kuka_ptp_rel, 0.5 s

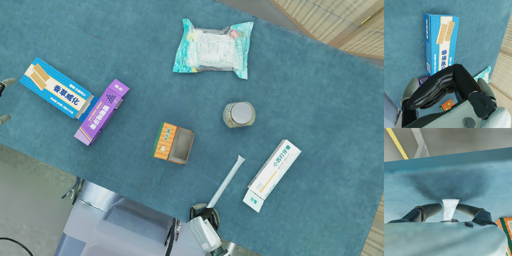R joints 14 -99 -8 -58 -126 77 -59, 250 -205 11, 60 -8 -79, 13 99 -1, 23, tips -3 100 107, -23 126 136, -25 77 86, -40 78 73, -56 70 69. L joints -5 -64 -4 -93 86 85 6, 335 412 200, 47 -35 -81, 85 -8 53, 102, tips 11 66 134, 25 156 140, 32 71 99, 44 75 81, 57 70 67. Camera 407 -81 1086, 5 2 -100, 39 -92 0

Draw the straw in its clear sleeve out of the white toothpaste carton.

R: PTP_REL {A1 0.02, A2 -0.91, A3 -0.10, A4 1.98, A5 -0.35, A6 0.80, A7 0.72}
R: GRIP(49.9)
R: SET_thumb({thumb_x -2.4, thumb_y -4.5, thumb_z 7.2})
R: SET_index({index_x -1.0, index_y 8.4, index_z 1.0})
